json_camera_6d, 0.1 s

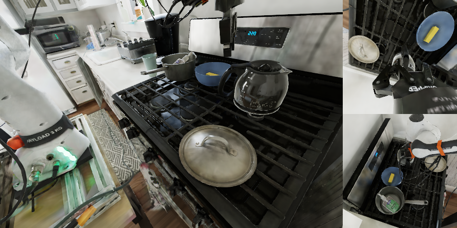R 186 -203 442, 24 79 56, 44 -60 66, 60. Camera 386, -12 -78 -62
{"arm": {"position": [0.186, -0.203, 0.442], "rotation": [-0.864, -0.092, 0.495, 0.443, -0.605, 0.662], "gripper": 0.060}}

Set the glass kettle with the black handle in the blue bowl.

{"arm": {"position": [0.190, -0.202, 0.440], "rotation": [-0.857, -0.091, 0.506, 0.454, -0.598, 0.661], "gripper": 0.060}}
